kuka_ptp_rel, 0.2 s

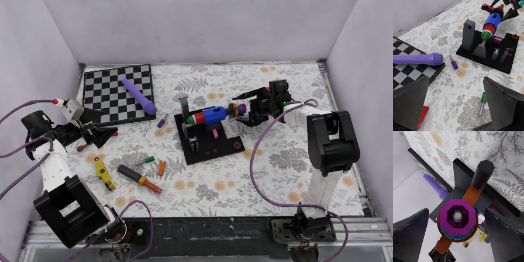R joints 9 110 64 -2 -28 86, 440 -123 92, 52 56 -65, -69 -17 -70, 77. L joints 37 73 51 -30 83 51, 299 323 235, 65 -75 -9, -76 -66 1, 79. Camera -181 24 963, 51 2 -86, 0 -100 -2

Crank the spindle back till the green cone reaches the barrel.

R: PTP_REL {A1 -0.98, A2 -0.18, A3 0.02, A4 -0.49, A5 -0.92, A6 -0.77}
R: GRIP(77.6)
L: GRIP(78.8)
